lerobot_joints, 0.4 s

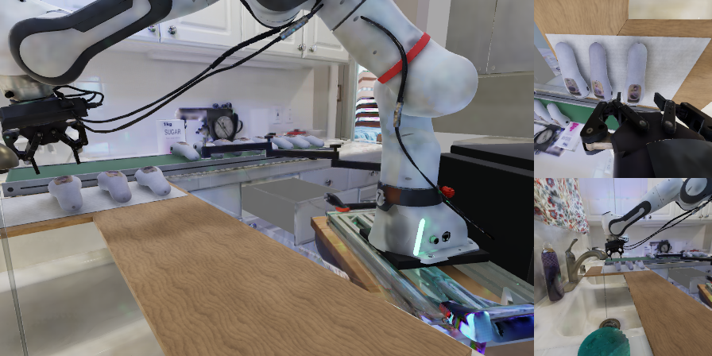R joints -6 43 -1 -71 -24 116 65, 749 -176 104, 1 -38 -92, 88 45 -17, 76. Camera 400 591 237, -16 -96 -22, -99 17 0
{"j1.pos": -6.3, "j2.pos": 43.3, "j3.pos": -0.8, "j4.pos": -71.1, "j5.pos": -24.1, "j6.pos": 116.0, "j7.pos": 64.9, "grip.pos": 86}

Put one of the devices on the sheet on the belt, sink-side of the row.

{"j1.pos": -6.8, "j2.pos": 44.7, "j3.pos": -1.1, "j4.pos": -73.3, "j5.pos": -24.3, "j6.pos": 119.6, "j7.pos": 65.3, "grip.pos": 86}
